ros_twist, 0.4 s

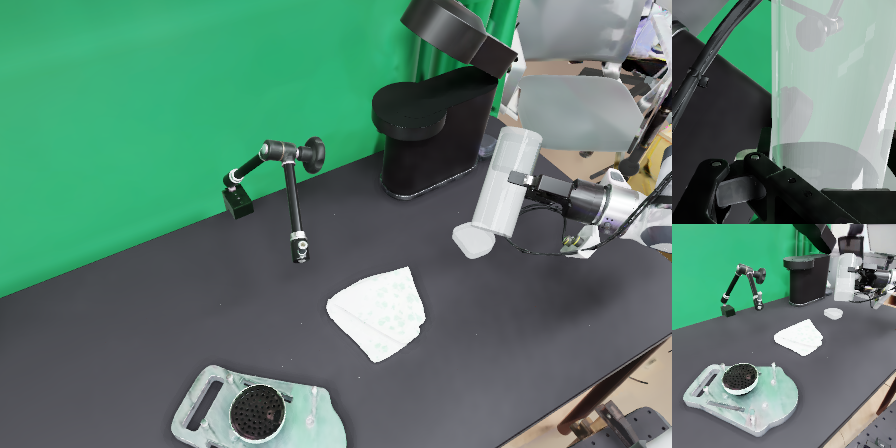R 574 -308 183, 71 70 4, -46 42 78, 77. Camera 79 272 871, 59 -27 -76, -42 -91 0

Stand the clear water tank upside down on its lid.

twist: {linear: {x: 0.008, y: 0.026, z: 0.008}, angular: {x: -0.54, y: -0.49, z: 0.03}}
gripper: {position: 0.036}
